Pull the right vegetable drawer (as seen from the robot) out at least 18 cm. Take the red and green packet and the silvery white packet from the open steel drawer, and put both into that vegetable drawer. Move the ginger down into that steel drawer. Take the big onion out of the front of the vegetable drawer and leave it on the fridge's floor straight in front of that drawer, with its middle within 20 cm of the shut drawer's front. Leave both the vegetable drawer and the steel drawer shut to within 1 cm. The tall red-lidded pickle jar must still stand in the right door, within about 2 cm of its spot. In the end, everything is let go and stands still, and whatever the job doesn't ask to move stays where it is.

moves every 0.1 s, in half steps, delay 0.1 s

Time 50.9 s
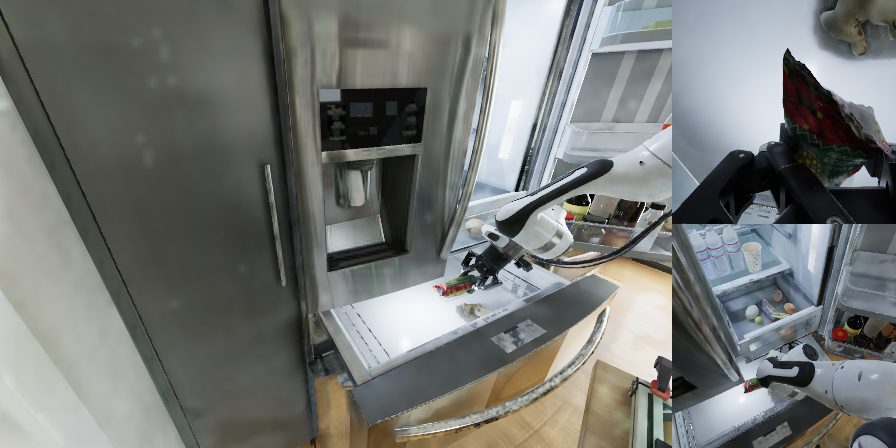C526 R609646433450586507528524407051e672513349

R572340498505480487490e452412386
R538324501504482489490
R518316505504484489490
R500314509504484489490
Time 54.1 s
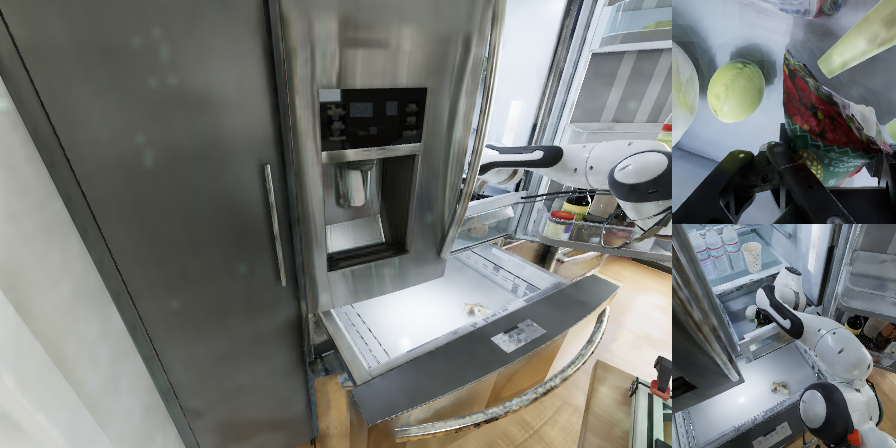C526 R604623486457590491561522424051e659548375

R484484503
R485484501
R491484500
R497486499
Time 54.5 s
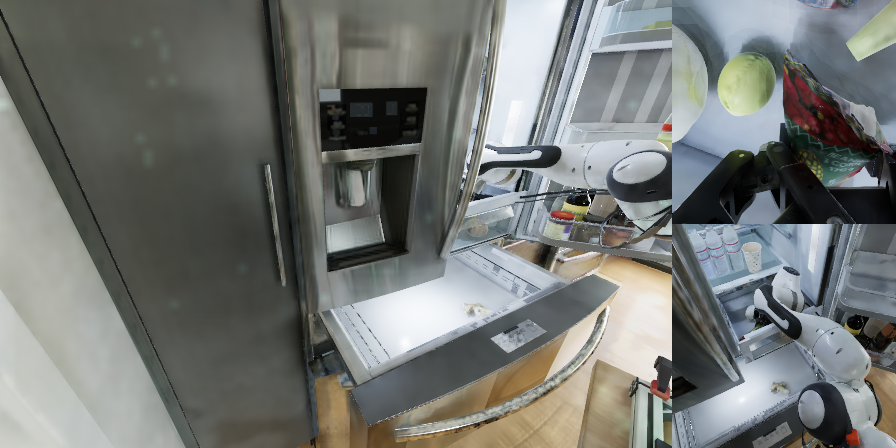C526 R602622487457590492562523426051e658548375

R501490497
R503496496
R500500496
R499504494
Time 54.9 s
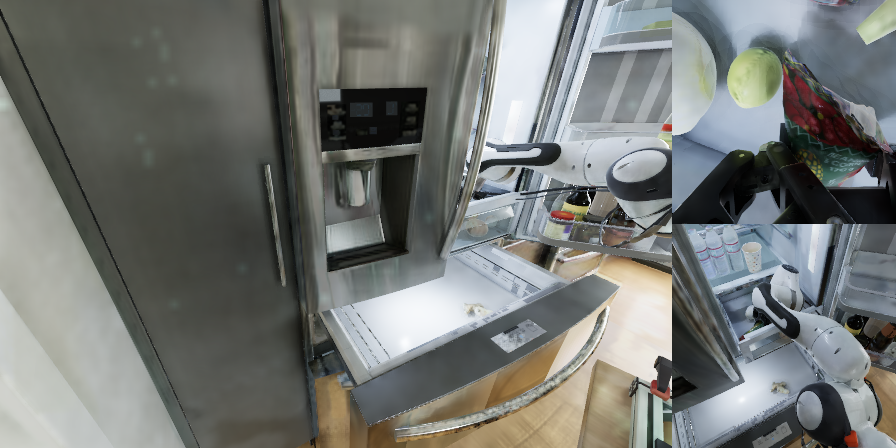C526 R602621487458590493563524426051e657547375

R497502495
R497502495
hold
hold
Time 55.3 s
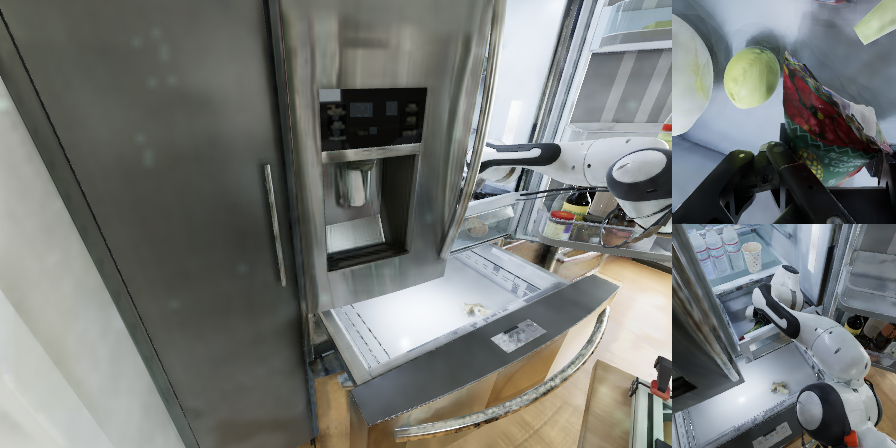C526 R602621487457590492563523426051e657547375

hold
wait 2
R502494499498500501522
R502492499498500501522
R502492499498500501522
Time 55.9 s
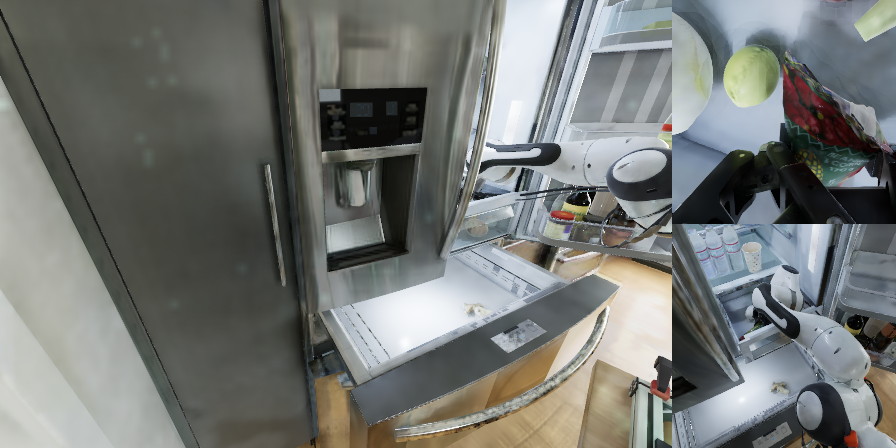C526 R601621487457590492563524426058e657547375

R502496499498500501514
R511480499498500501505
R521466501
R528444507500504500500
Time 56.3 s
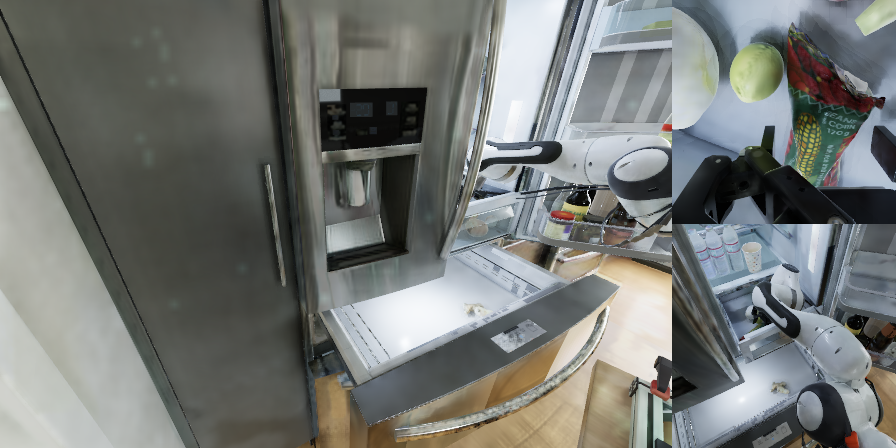C526 R602619487457590493562524426073e658546375

R529428515502508499500e500484496
R521424530498532492500
R512428543495556485500
R517446541486580480506
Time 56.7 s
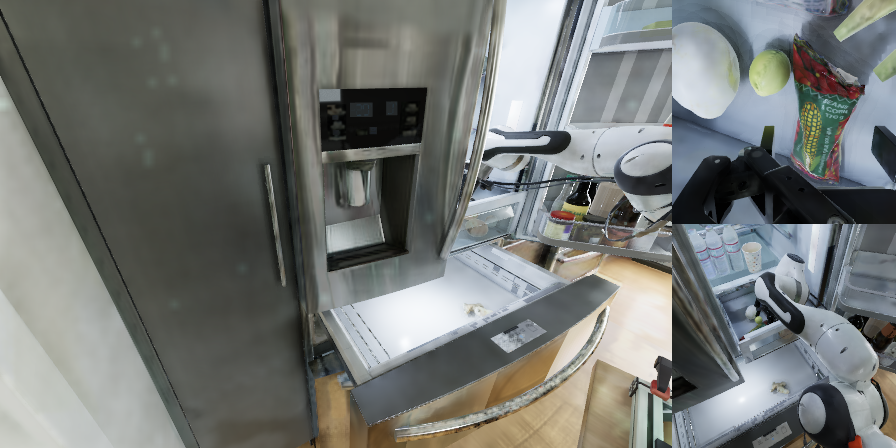C526 R606607491458591499553524419073e657542373

R525462539480596476506
R539476530477608476508
R550486525475612476500
R559492516475614476507
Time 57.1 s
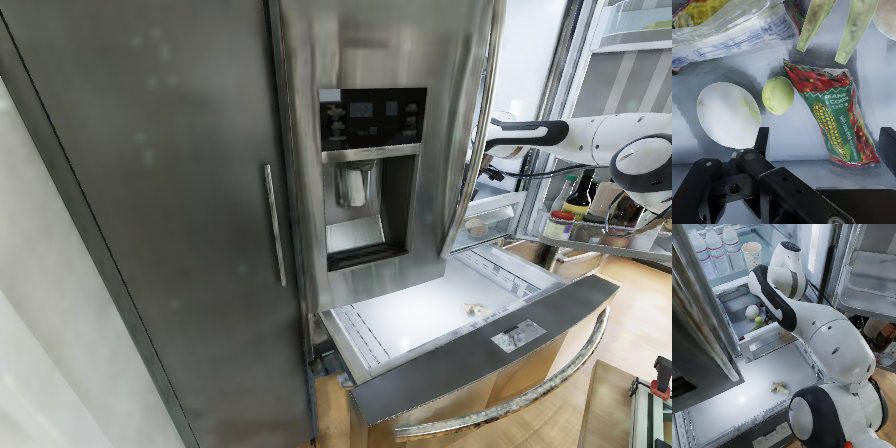C526 R610601494467594505516511402082e654538372

R564494509475614476505
R560498500477604480505
R555500494480592481500
R543502493483574484500
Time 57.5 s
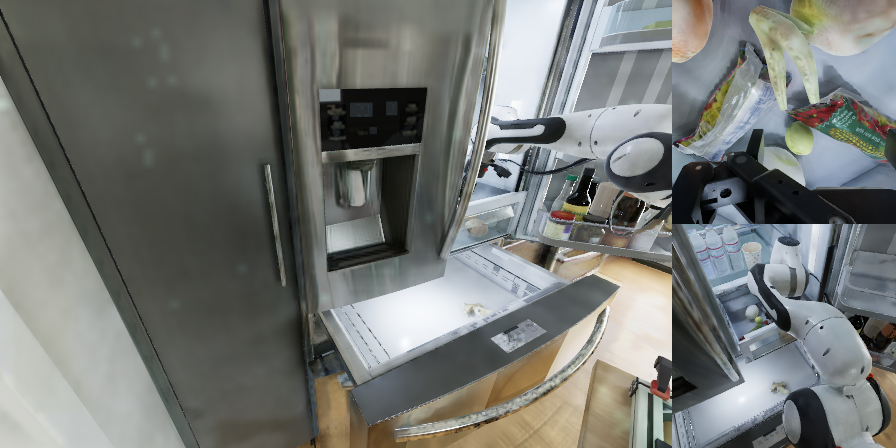C526 R620599495479597508462499408088e652536371

R533504491486560485500
R517504494489538487500
R507504497493522490500
R500504500496512491500
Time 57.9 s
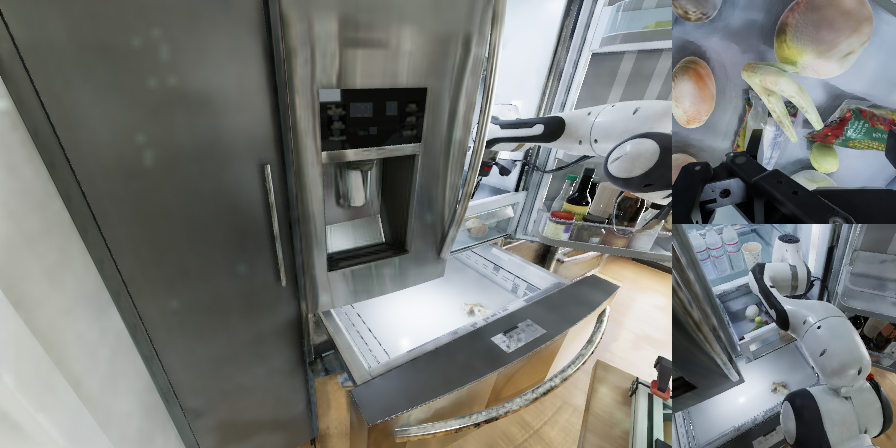C526 R625599494485599506437496422088e651535370

R498506501497506493500
R498506501498504492500
R496508502498504492500
R496508502499502494500
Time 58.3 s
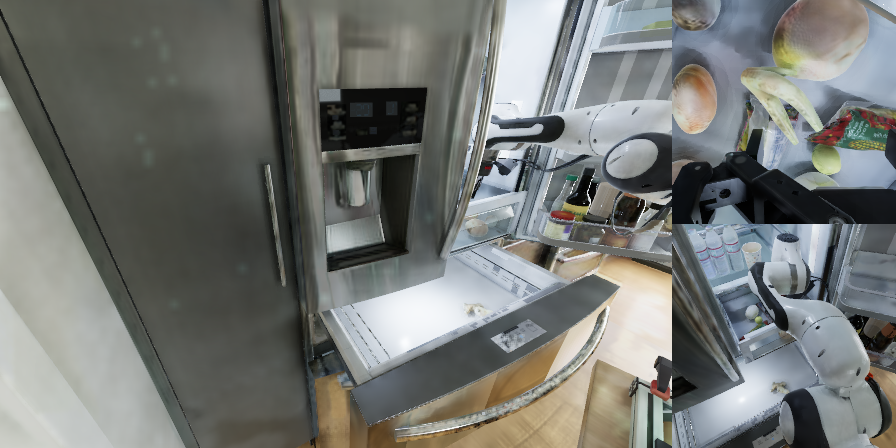C526 R625599494487599506436496424088e650535370

R495508504
R498506505
R501506506
R503504505
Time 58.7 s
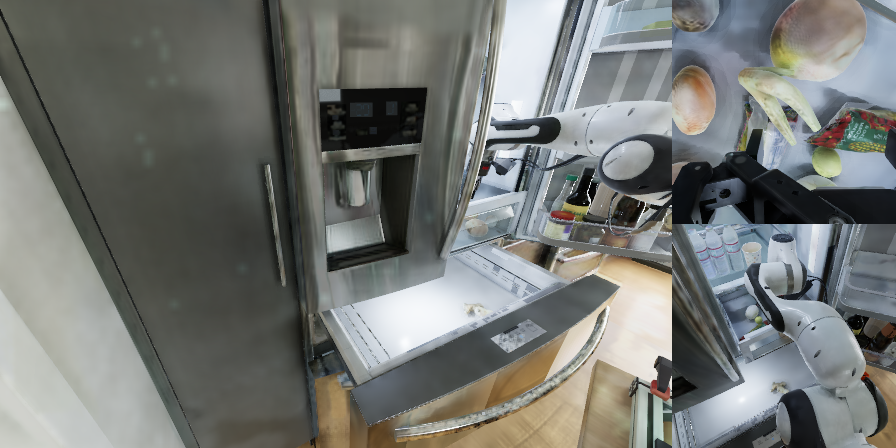C526 R625599494489599506435497424088e649535371

R502502504
hold
hold
hold
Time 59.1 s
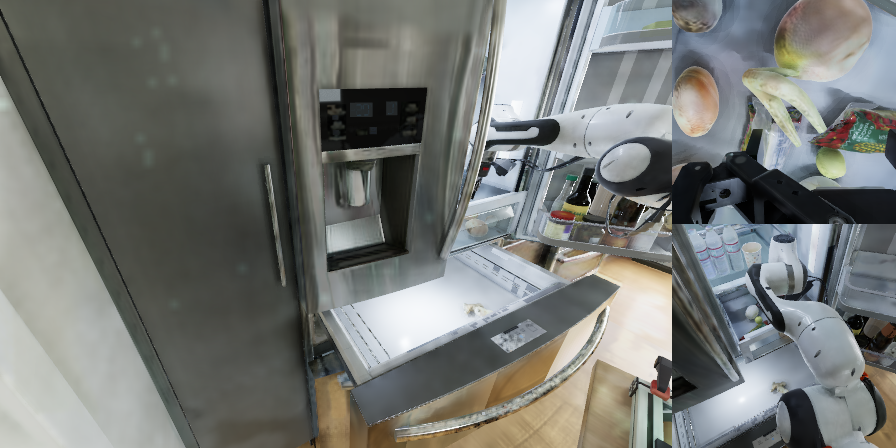C526 R625600495489599506435497424088e649536371

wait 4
R506502495497510499500
R514506491495520498500
R526512485491538495500
R536518483488552493500
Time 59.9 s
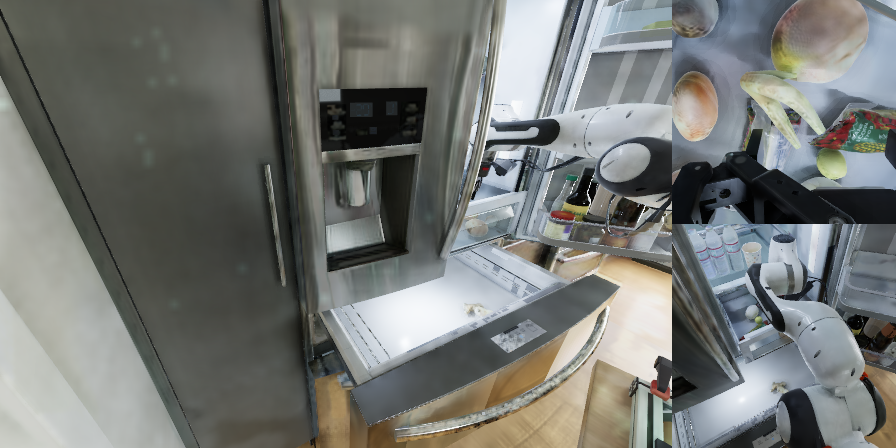C526 R626600494490599505429496429088e649537371

R539524479487560491500
R536528478487560491500
R524536477489556490500
R517544476489552490500
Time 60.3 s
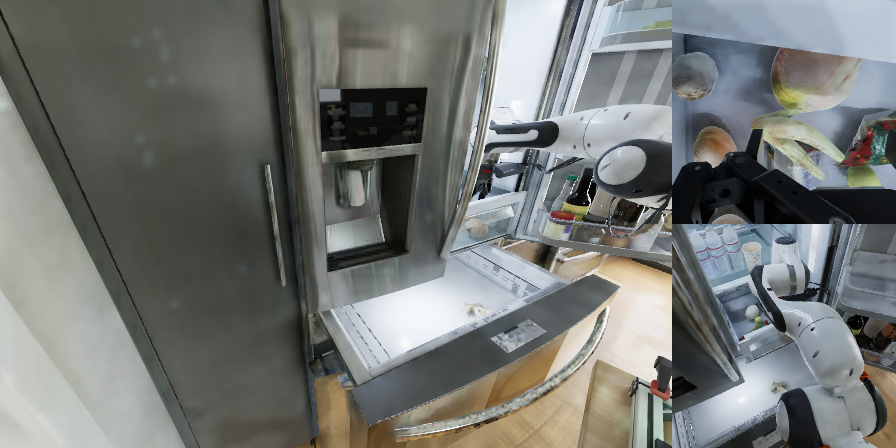C526 R632604491495600500412496452088e649537372

R510552475489544490500
R507554472487536491500
R507554472487524491500
R509552473487514491500
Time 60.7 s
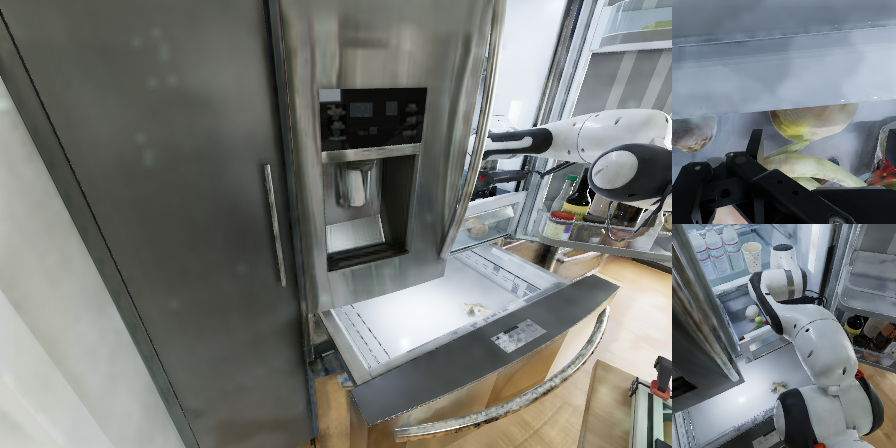C526 R633610488499600495405497468088e648538372

R511548477489508492500
R510546480490506494500
R511540481492504493500
R511538481492504493500
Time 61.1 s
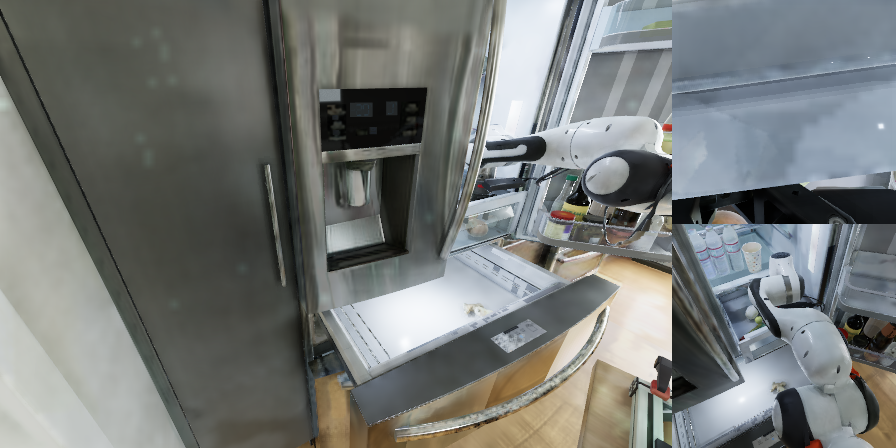C526 R633617485501599489404498471088e647541373

R510532484493504495500
R508530485495504494500
R508524489496504495500
R508522489496504495500
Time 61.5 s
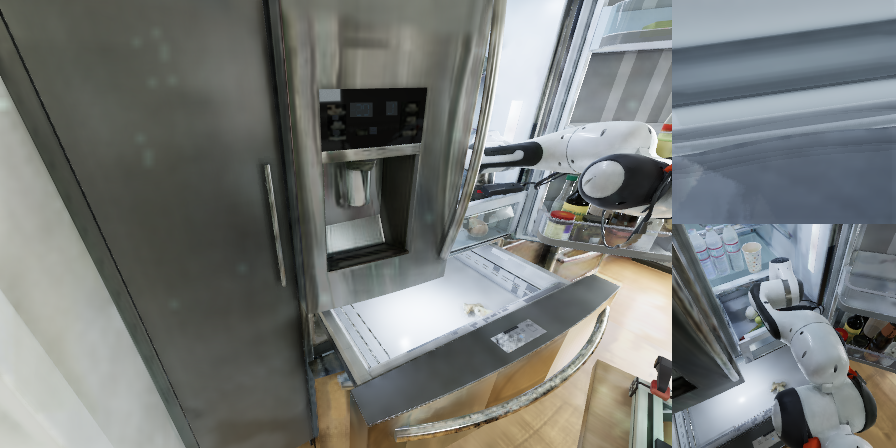C526 R634622483503599486404499471088e647543374

R506516490496504495500
R506510495
R505506497500504496460
R504504500501504497460
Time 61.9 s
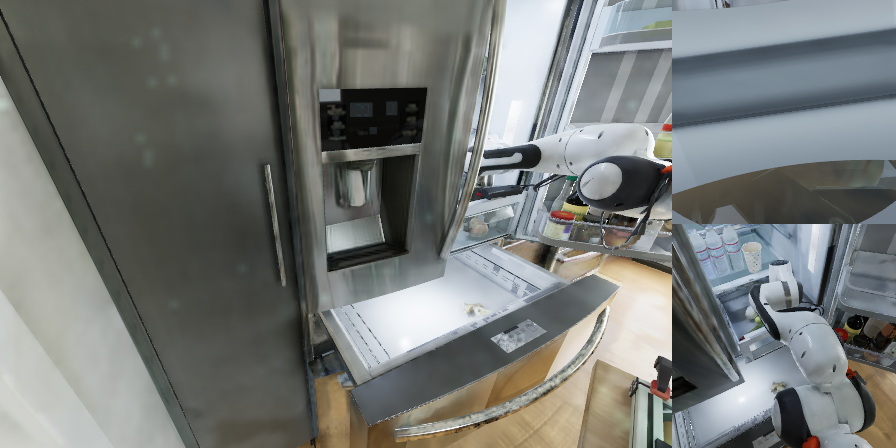C526 R634624482503599484404499471087e647544374

R504502500501504497460
R504502500501504497460
R504500500501502497460
R504500500501502497460
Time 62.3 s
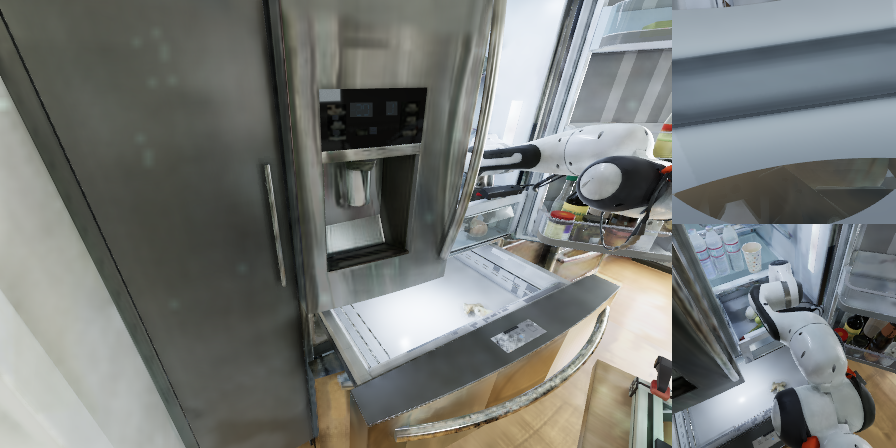C526 R634624482504599484404499472080e647544374

hold
hold
hold
hold
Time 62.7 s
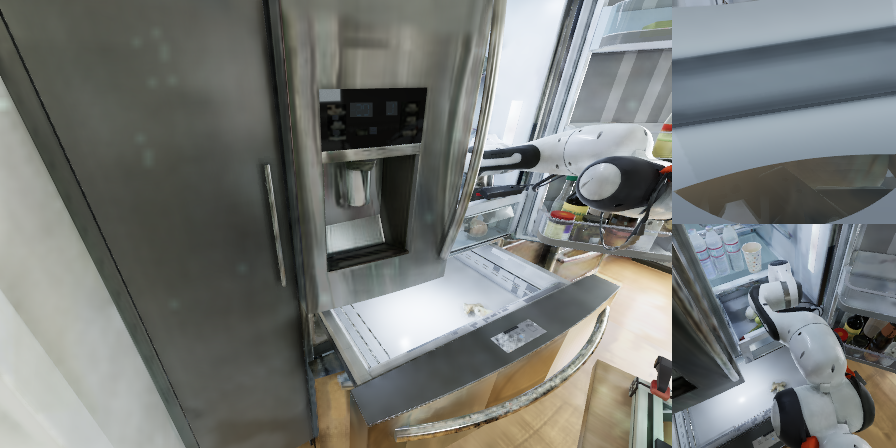C526 R635624482505599484404500473080e646544374

hold
hold
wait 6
R490480503504500503490
R484462508506500504490
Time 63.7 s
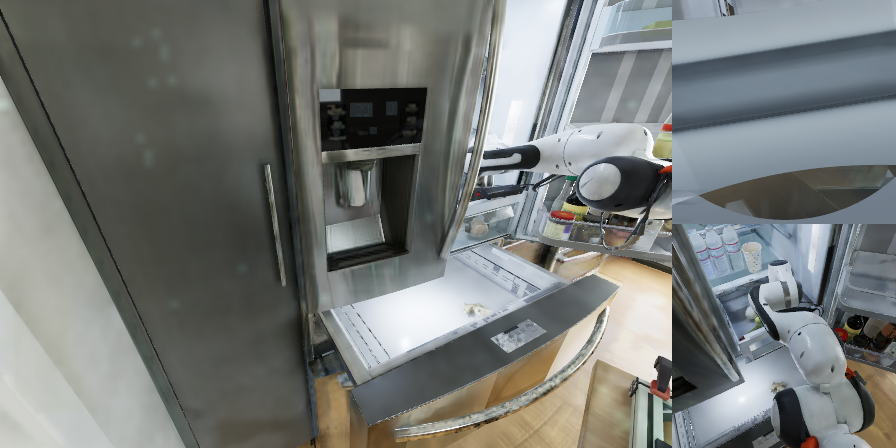C526 R635624482505599485404501473080e646543374

R468444516510500506490
R450430522511502508490
R436424520511502510490
R426420516510500511490
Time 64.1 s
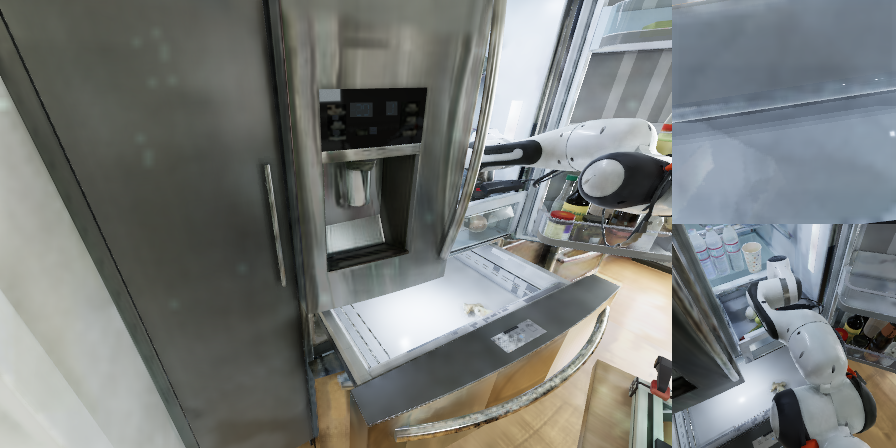C526 R632617484505599490404502473080e645541373

R425420514511500513490
R428418512510500515490
R432414511510498515490
R436412511510496517490
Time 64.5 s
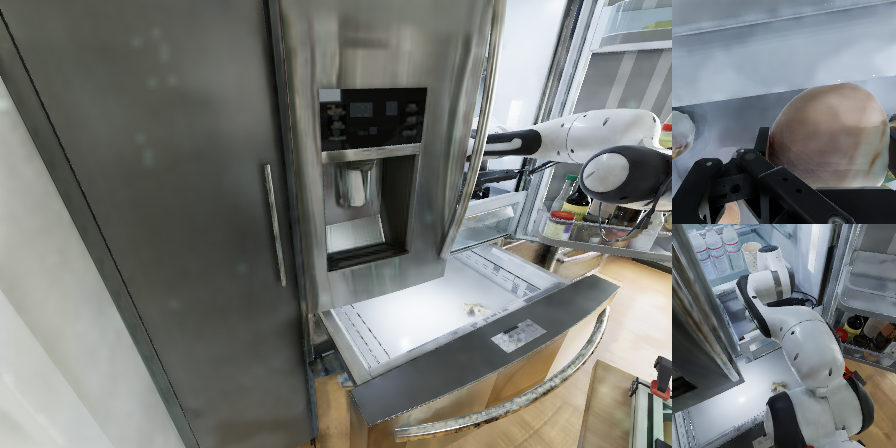C526 R625608486503600495404501472080e643538372

R440390504511484519490
R443370501515474522490
R461352483518450520490
R482346467522432518490
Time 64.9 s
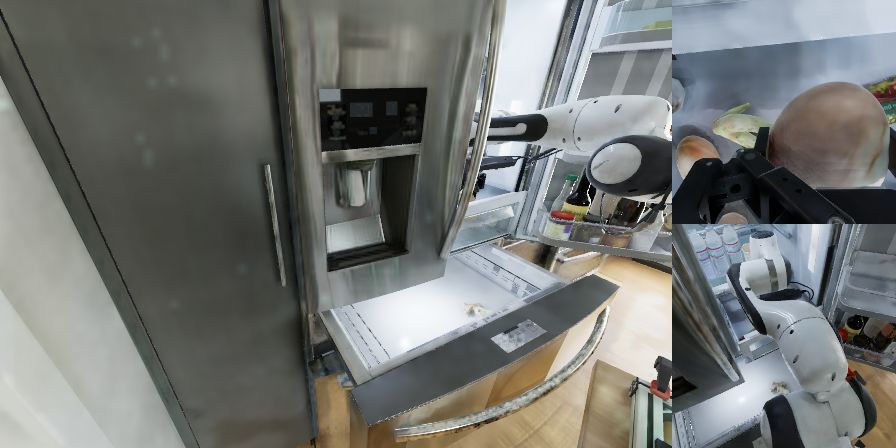C526 R618593488498600502406499465080e643532368

R512368437522416509490
R534394408521406503490
R547436382522402496490
R554468363524400491490
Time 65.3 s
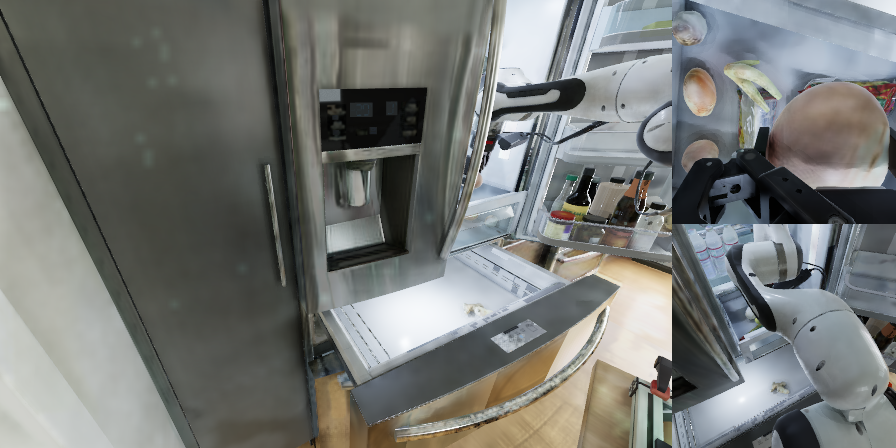C526 R621573484492599513428503431080e648516356

R555510347523400482490
R553560328516402477490
R547614322511404472490
R545646325510408471490
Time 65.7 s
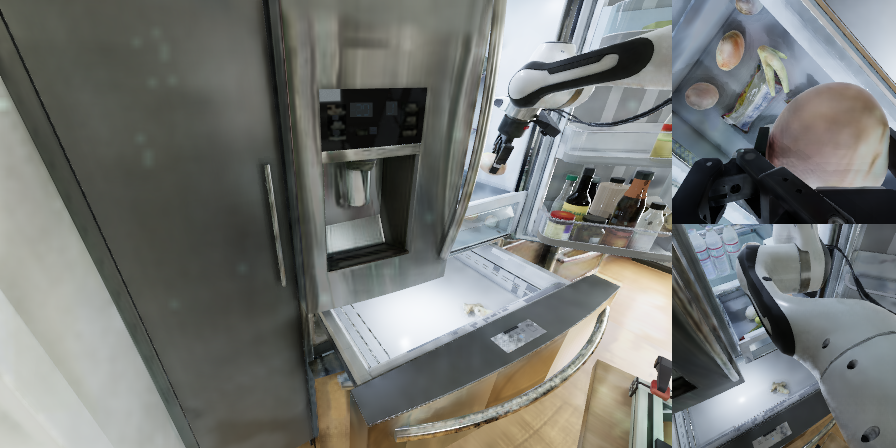C526 R632562470489595528475525406080e651498332

R542668351515410471490
R539662379521412470490
R529640426525422474490
R518618464525432479490
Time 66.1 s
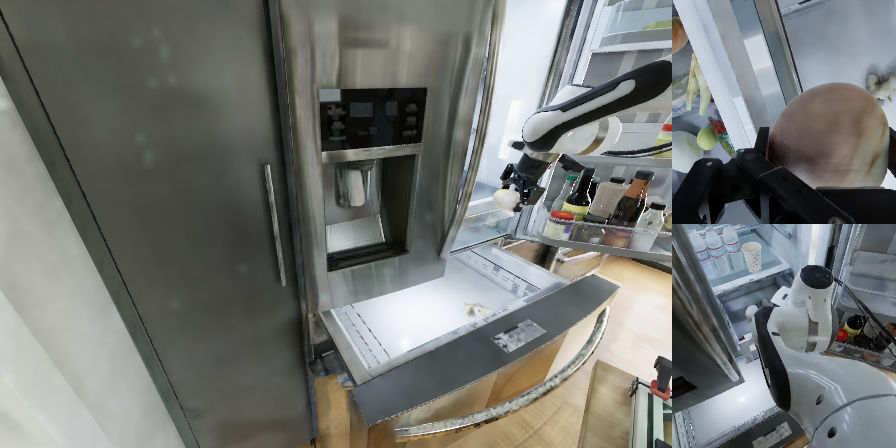C526 R639587452490595529516530406080e647493318

R501594502520452486490
R485578529514466493490
R474552548511478499490
R468536558508486503490
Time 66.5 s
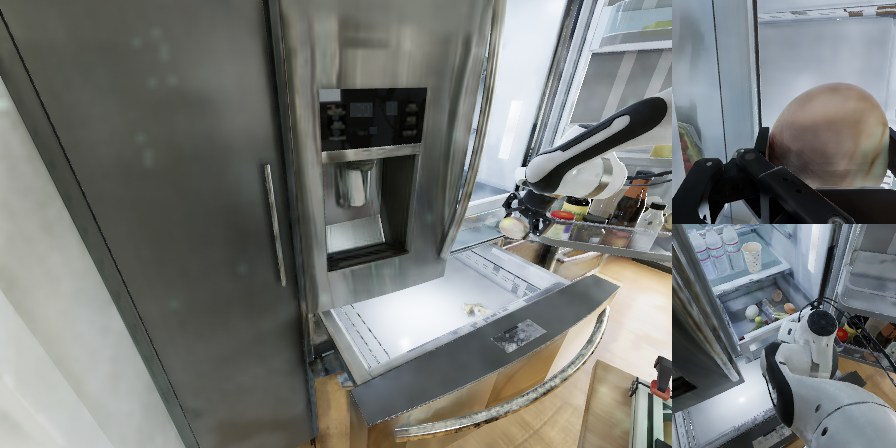C526 R643605446492594533538534414080e647493319

R464514555506490504490
R464496550506492504490
R467484547506492504490
R469476546506494504490
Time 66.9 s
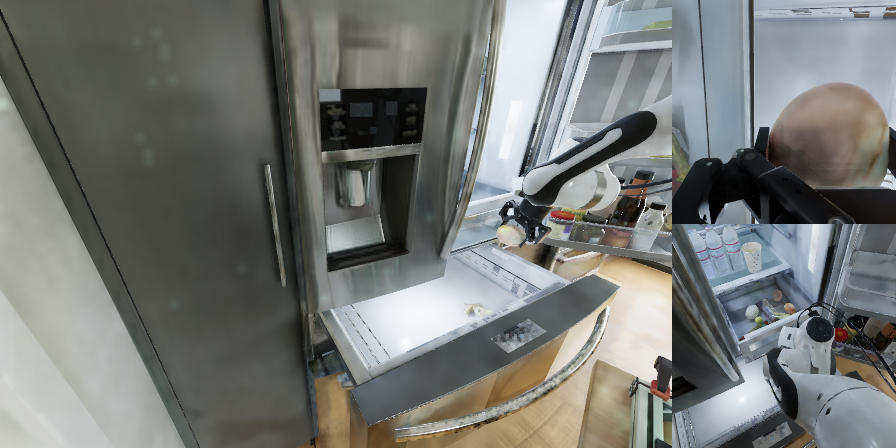C526 R643611447492594534541534416080e650494323

R469476546506494504490
R470478543504494505490
R473480540504496505490
R482486531503498505490
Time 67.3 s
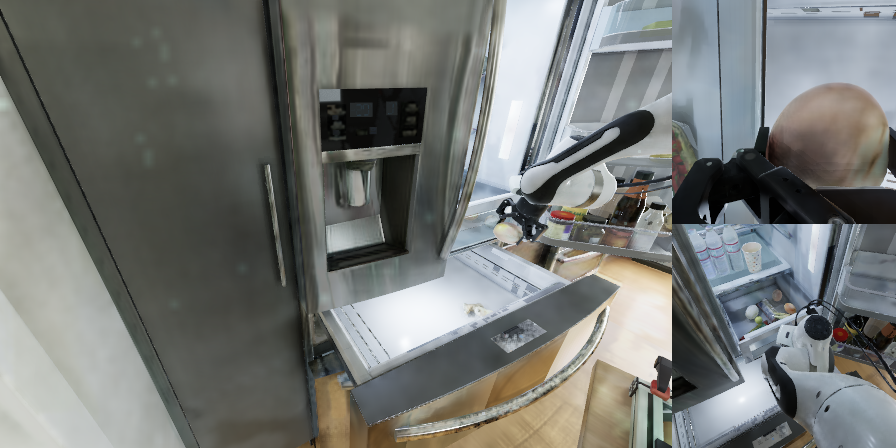C526 R641610450491593535543536417080e650495324

R489492519
R497498508
hold
R502500495
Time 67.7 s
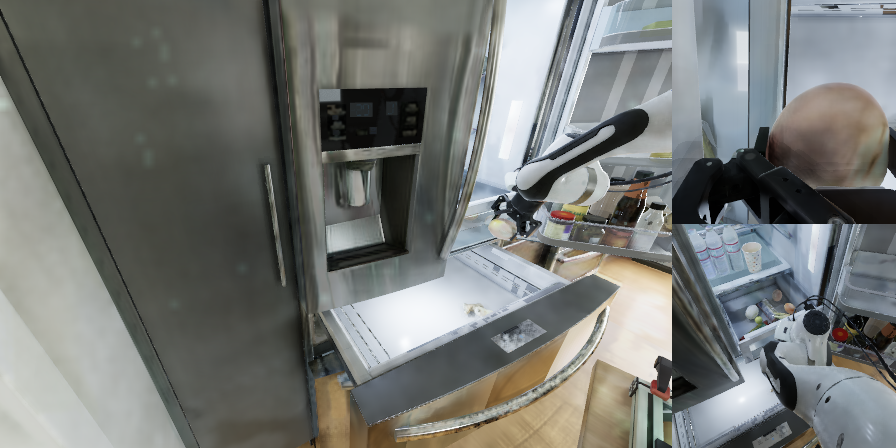C526 R639609453489592536542538418080e651495326

R501498493
R501498493
R503498492
R503498492
R504498494
R502496495
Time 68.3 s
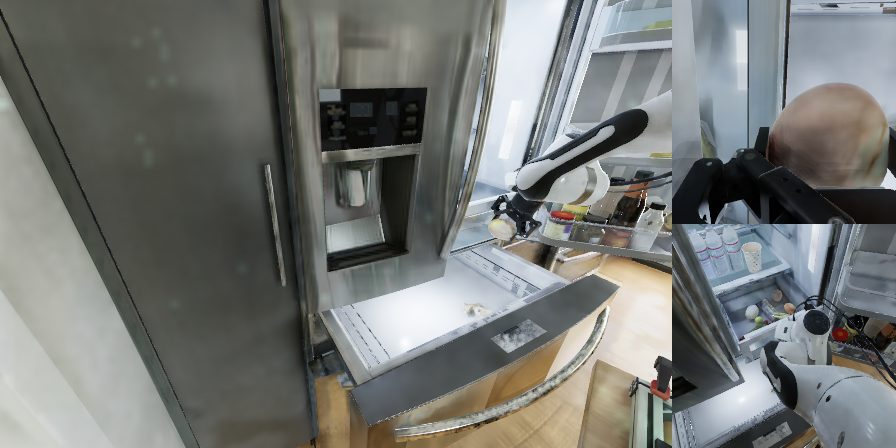C526 R639609453488593536542537417080e651496327

R502496495
R500496496
R500496496
R501496497
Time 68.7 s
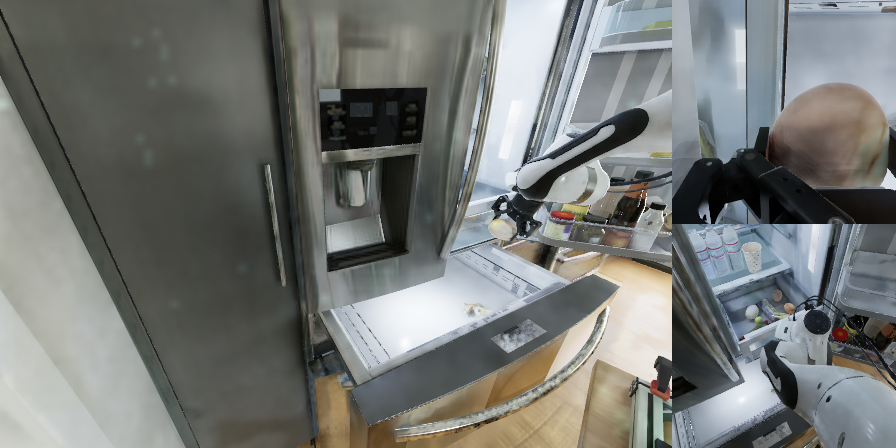C526 R639609453488593536542537417080e651495327

R501498497
hold
R501502497
R501502497
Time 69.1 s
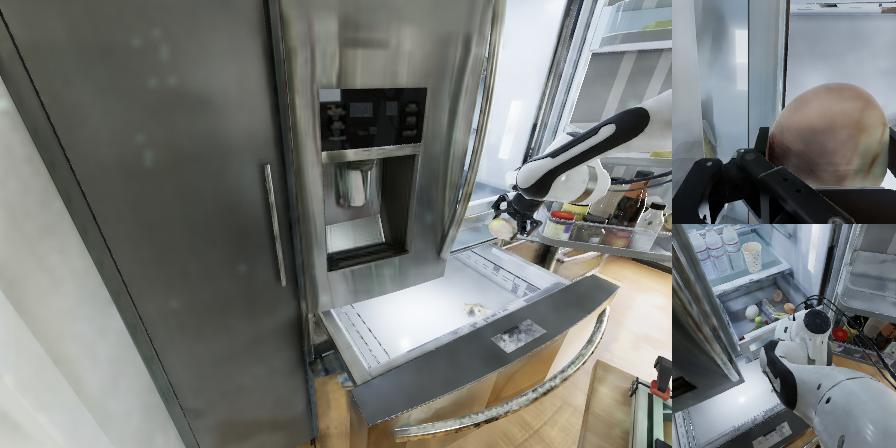C526 R639608453488593536542537417080e651495326

R501502497
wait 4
R499500507
R495500513
R493500521
R489500528
R483500539
R479504548
R469508564
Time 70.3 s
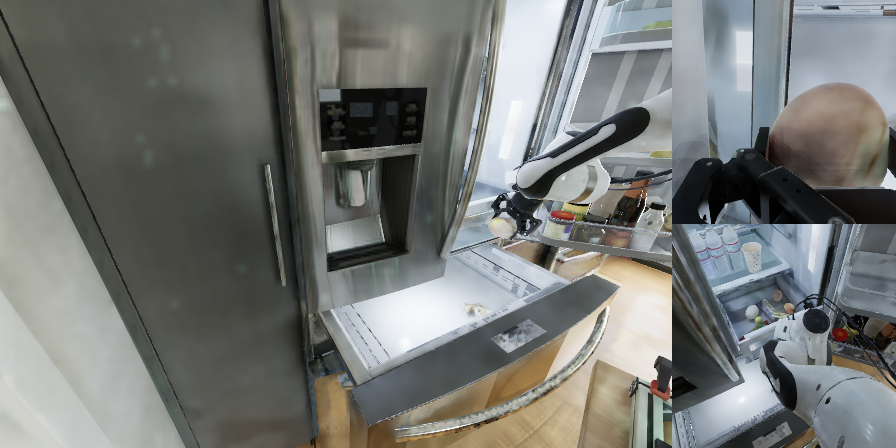C526 R638607454489592536543537418080e651496327

R464512577500500504490
R458514598
R448514618
R438514639501502506490
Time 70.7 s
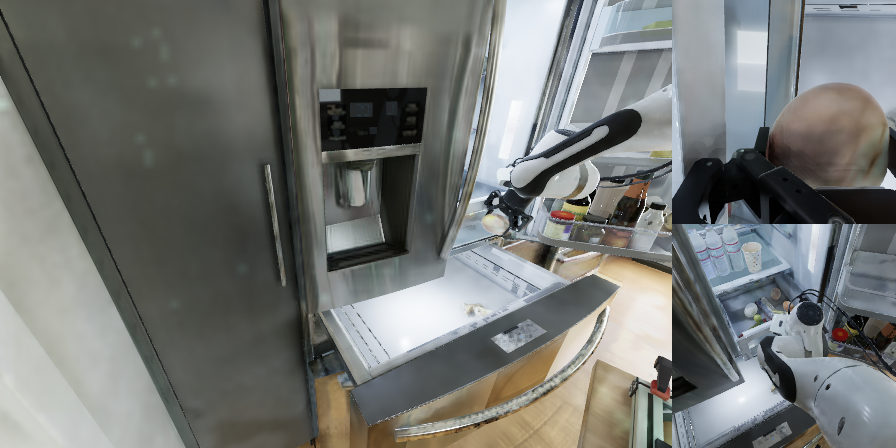C526 R635607460489593536544537418080e652498332

R432514655501502506490
R428514664502502508490
R428516668501502506490
R430518669501502506490
